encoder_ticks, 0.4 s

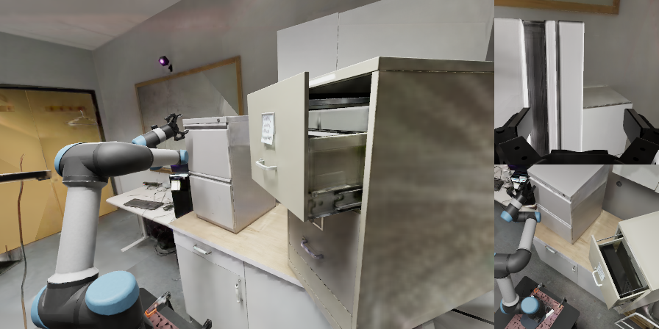R joints -149 -65 76 -213 -123 -103, 615 366 656, 95 -8 31, -31 3 95, 85. Camera -163 -590 669, 80 55 -23, 55 -83 -6
350,1304,2917,-374,644,881,85

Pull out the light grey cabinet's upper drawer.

337,1325,2879,-354,657,887,85
